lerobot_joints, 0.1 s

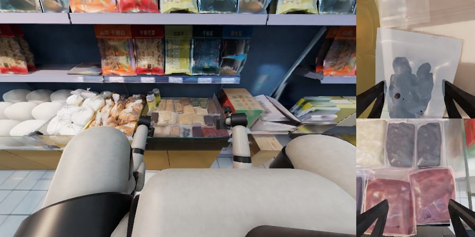R joints 13 4 3 -135 -25 85 -28, 512 -243 124, 58 -1 -81, -1 -100 0, 75. L joints 4 14 2 -107 -12 79 -14, 512 298 25, 35 16 -92, -4 -98 -19, 71. Torso joints 708. Base. Camera 65 61 647, 70 0 -72, 0 -100 0
{"right_j1.pos": 13.4, "right_j2.pos": 4.5, "right_j3.pos": 2.9, "right_j4.pos": -134.7, "right_j5.pos": -25.2, "right_j6.pos": 84.6, "right_j7.pos": -28.1, "right_grip.pos": 84, "left_j1.pos": 3.8, "left_j2.pos": 13.5, "left_j3.pos": 1.5, "left_j4.pos": -107.1, "left_j5.pos": -12.2, "left_j6.pos": 78.7, "left_j7.pos": -14.3, "left_grip.pos": 79, "t1.pos": 708.5, "forward.pos": 0.0, "left.pos": 0.0, "turn_left.pos": 0.0}

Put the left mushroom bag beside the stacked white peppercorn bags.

{"right_j1.pos": 13.4, "right_j2.pos": 4.5, "right_j3.pos": 2.9, "right_j4.pos": -134.7, "right_j5.pos": -25.2, "right_j6.pos": 84.6, "right_j7.pos": -28.1, "right_grip.pos": 83, "left_j1.pos": 3.8, "left_j2.pos": 13.2, "left_j3.pos": 2.7, "left_j4.pos": -106.9, "left_j5.pos": -11.5, "left_j6.pos": 78.6, "left_j7.pos": -15.7, "left_grip.pos": 80, "t1.pos": 708.5, "forward.pos": 0.0, "left.pos": 0.0, "turn_left.pos": -0.1}
